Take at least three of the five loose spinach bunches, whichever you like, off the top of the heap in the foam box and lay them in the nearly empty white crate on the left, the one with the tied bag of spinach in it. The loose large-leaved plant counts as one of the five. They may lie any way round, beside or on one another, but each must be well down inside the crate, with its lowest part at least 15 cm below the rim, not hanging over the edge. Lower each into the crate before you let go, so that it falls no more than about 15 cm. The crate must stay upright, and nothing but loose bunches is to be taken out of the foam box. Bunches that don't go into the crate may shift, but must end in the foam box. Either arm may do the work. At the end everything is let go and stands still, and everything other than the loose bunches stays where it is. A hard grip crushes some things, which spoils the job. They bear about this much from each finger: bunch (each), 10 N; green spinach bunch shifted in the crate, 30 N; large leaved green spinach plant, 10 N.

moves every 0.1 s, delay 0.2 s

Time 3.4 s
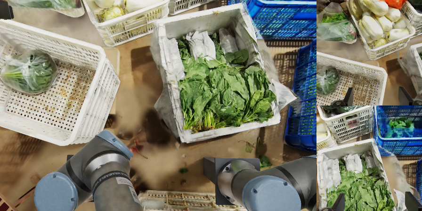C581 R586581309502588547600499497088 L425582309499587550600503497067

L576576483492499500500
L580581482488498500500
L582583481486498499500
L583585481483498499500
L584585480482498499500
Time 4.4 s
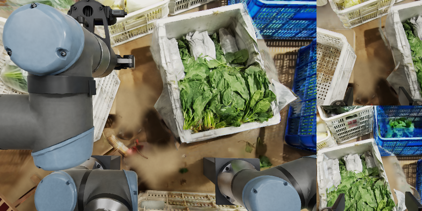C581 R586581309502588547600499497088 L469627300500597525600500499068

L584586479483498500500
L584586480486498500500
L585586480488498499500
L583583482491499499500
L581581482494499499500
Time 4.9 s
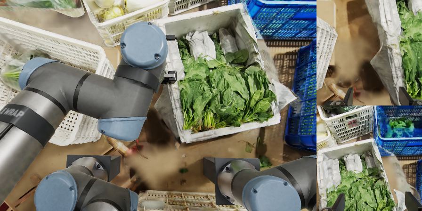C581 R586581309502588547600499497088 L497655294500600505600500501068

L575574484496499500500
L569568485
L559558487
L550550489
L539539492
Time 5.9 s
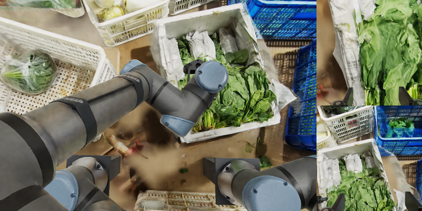C581 R586581309502588547600499497088 L529688287500600499600500502068

L503501500
hold
hold
hold
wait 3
L499506501
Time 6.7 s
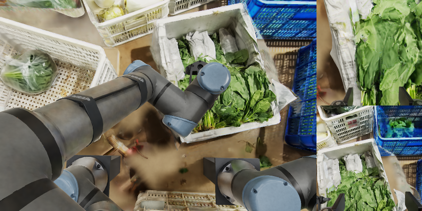C581 R586581309502588547600499497088 L530689287500600500600500502068

L500511502
L500522502
L500532502
L499535501
L499535501
L498531500
L498528500
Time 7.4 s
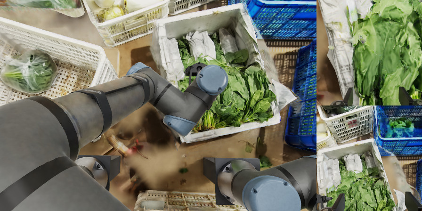C581 R586581309502588547600499497088 L531696287500600500600500502068

L498526500
L498524500
L499522500
L499520500
L499515499
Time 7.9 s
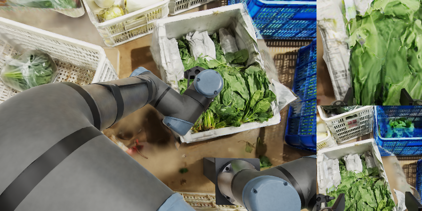C581 R586581309502588547600499497088 L531703288500600500600500502068

L498510499
L498506499
L498503499
L499502499
hold
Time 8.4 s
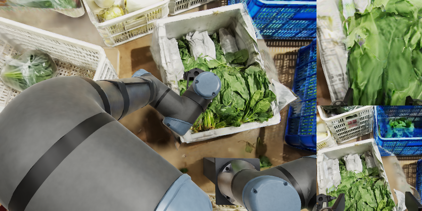C581 R586581309502588547600499497088 L531707288500600500600500502068

hold
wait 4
L500499501500500500485
L500499501500500500485
L500499500500500500485
L500498500
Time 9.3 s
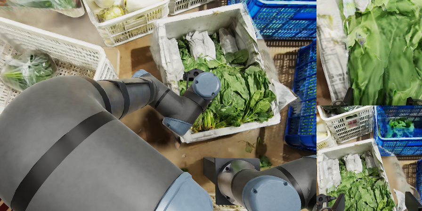C581 R586581309502588547600499497088 L530708287500600500600500502068

hold
hold
hold
hold
hold
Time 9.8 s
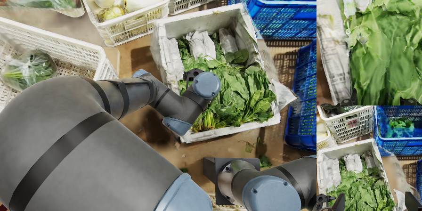C581 R586581309502588547600499497088 L530707287500600499600500502053

L500496500
L500491500
L500482500
L500473500
L500462500
L500454500
L500456500
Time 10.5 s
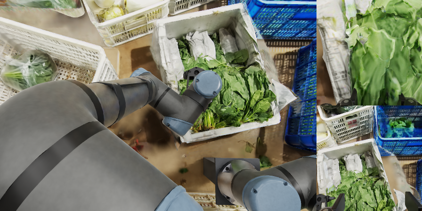C581 R586581309502588547600499497088 L530703287500600500600500502053

L500461500
L500473500
L500483500
L500491500
L500496500
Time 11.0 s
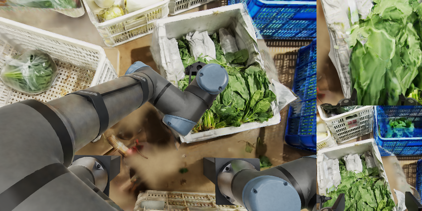C581 R586581309502588547600499497088 L530692287500600500600500502053

hold
hold
hold
hold
hold
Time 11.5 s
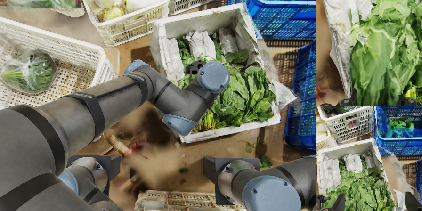C581 R586581309502588547600499497088 L530689287500600500600500502053

hold
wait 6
L499494500
L499488500
L493475501
L487464503
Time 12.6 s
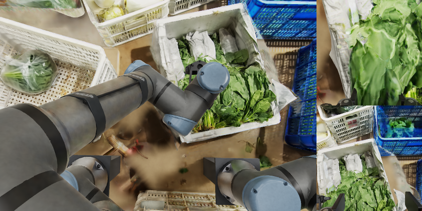C581 R586581309502588547600499497088 L530690287500600499600500502053

L470456507
L455453509
L434453511501501500500
L418454513501502500500
L407455515501503500500
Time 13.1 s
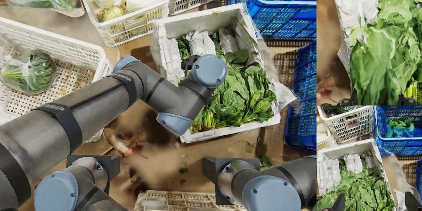C581 R586581309502588547600499497088 L524680289500600499600500502053

L400456516500504500500
L396457516500505500500
L395457516500505500500
L393459516500506500500
L393461516500507500500
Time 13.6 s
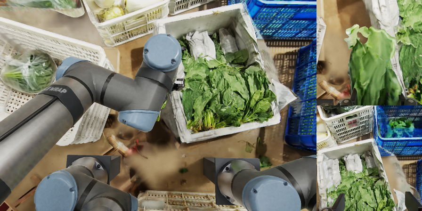C581 R586581309502588547600499497088 L497666294500600500600500499053

L391465516500507500500
L390469515500508500500
L389477516500508500500
L387483516500508500500
L386489516500507500500
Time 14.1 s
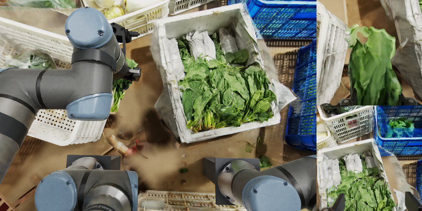C581 R586581309502588547600499497088 L461654300500600500600500491053

L386493517500507500500
L385495517500507500500
L385497517500506500500
L384498517500506500500
L384498518501505500500
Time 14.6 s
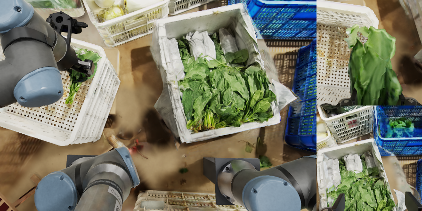C581 R586581309502588547600499497088 L427652305501600499599499484053

L384499518501504500500
L384499518
L388504517
L392510517
L405524515
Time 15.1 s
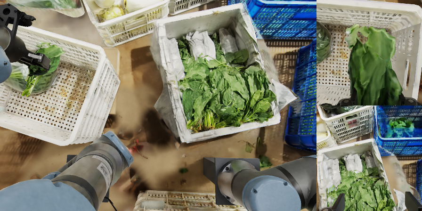C581 R586581309502588547600499497088 L396652310501600500598499479053

L416537513
L436558510
L452575507
L469591505
L483602502
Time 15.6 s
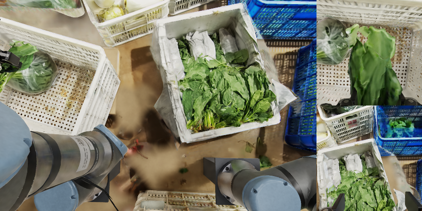C581 R586581309502588547600499497088 L367662315501600500598499479053

L491609501
L497612500
L499613499
L500614499
L501609499
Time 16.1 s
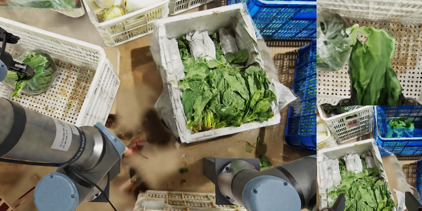C581 R586581309502588547600499497088 L363691316501600500598499479053

L501604499
L501593499
L501584499
L500570500
L500560500
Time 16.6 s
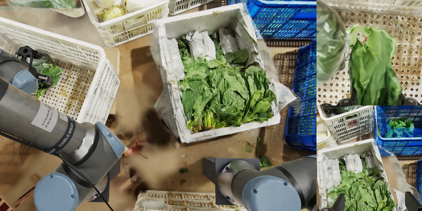C581 R586581309502588547600499497088 L363723316501600500598499479053

L500546500
L499536500
L499523500
L499514500
L499508501
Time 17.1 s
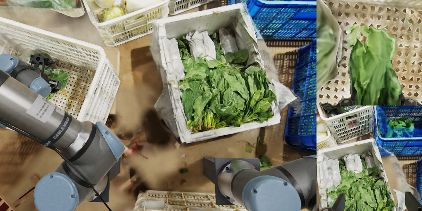C581 R586581309502588547600499497088 L363741316501600500598499479053

L499504501
L499502501
hold
hold
hold
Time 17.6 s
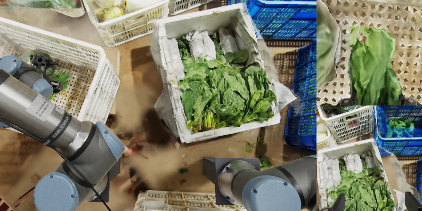C581 R586581309502588547600499497088 L363743316501600500598499479053

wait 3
L500499500500500500534
L500498500500500500534
L500498500500500500534
L500498500500500500534
L500498500500500500521
L500498500500500500507
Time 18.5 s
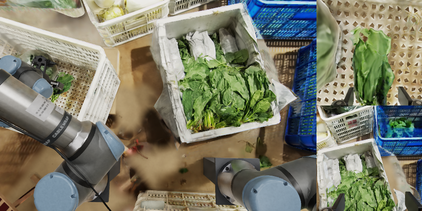C581 R586581309502588547600499497088 L363743316501600500598499479081

hold
hold
hold
hold
L500493500500500500470
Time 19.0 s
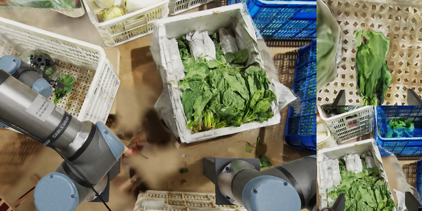C581 R586581309502588547600499497088 L363742316501600500598499479087

L500487500500500500470
L500470500500500500470
L500456500
L500435500500500500484
L500419500
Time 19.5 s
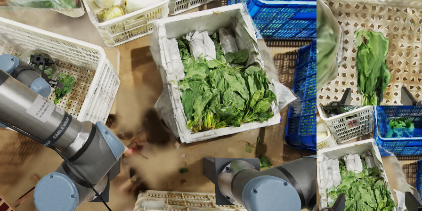C581 R586581309502588547600499497088 L363738316501600500598499479059

L500404499
L501394499
L501388499
L501384499
L503385498
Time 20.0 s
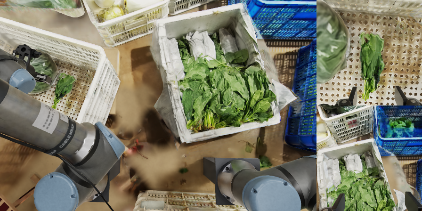C581 R586581309502588547600499497088 L363714316501600500598499479057

L504387499
L515398496
L525408495
L545426491
L561440488
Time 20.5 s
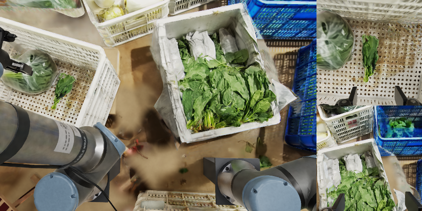C581 R586581309502588547600499497088 L365678315501600500598499479057

L581460484500499501500
L596476480500498500500
L605489478500497500500
L611497476499496500500
L613502476499495500500
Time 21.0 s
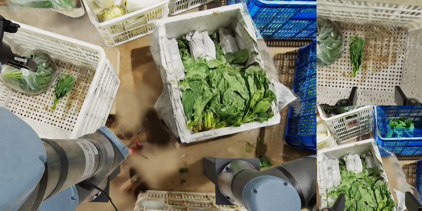C581 R586581309502588547600499497088 L387663311500600500598500480057

L615504475499495500500
L615505475500494500500
L616505475500493500500
L616505474500492500500
L616506474500492500500
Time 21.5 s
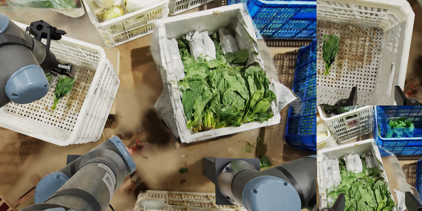C581 R586581309502588547600499497088 L418663305501600500599499485057

L616509474500492500500
L615512474500492500500
L615516475500492500500
L614520475500492500500
L614524475500492500500
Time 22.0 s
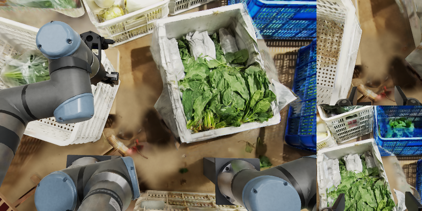C581 R586581309502588547600499497088 L453665298500600500600500493057

L614527476500492500500
L614529477500493500500
L613531477500493500500
L613532476500494500500
L613532476500495500500
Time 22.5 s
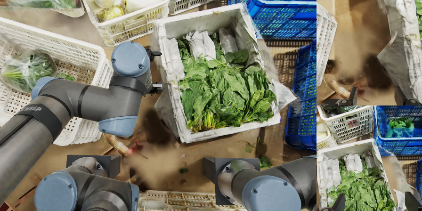C581 R586581309502588547600499497088 L487672291500600500600500501057

L611532476500496500500
L608531477500497500500
L599529479
L591527481
L577523484
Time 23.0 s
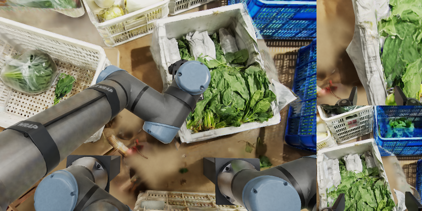C581 R586581309502588547600499497088 L523682283500600500600500507057

L566520486
L551516489
L539512492
L526508495
L516505497
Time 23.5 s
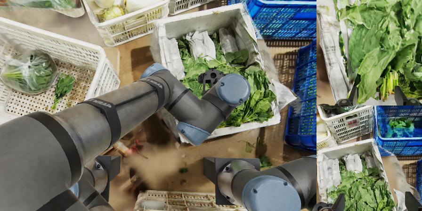C581 R586581309502588547600499497088 L543688279500600500600500507057

L509503499
L505502499
L502502500
hold
hold
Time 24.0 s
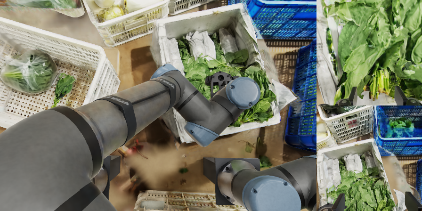C581 R586581309502588547600499497088 L548690278500600500600500507057

hold
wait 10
L500506500
L501513500
L501525500500498500500
L500536500
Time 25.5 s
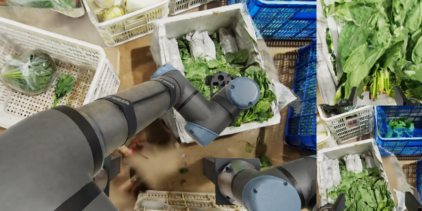C581 R586581309502588547600499497088 L548690278500600500600500507057

L500538500
L500538499
L499534499
L499530499
L499528499
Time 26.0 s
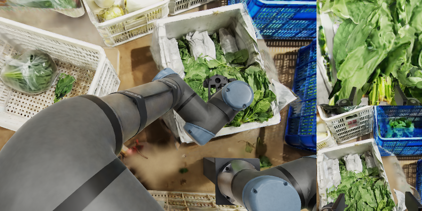C581 R586581309502588547600499497088 L548699279500600500600500509057

L499526499
L499523499
L500521499
L497518499
L494515499
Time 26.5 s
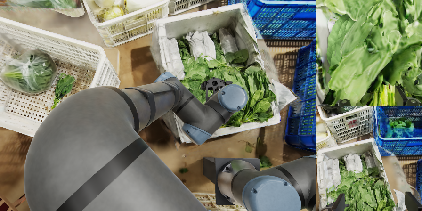C581 R586581309502588547600499497088 L548707279500600500600500509057

L493514499
L493513499
L496514499
L498514499
L499511499
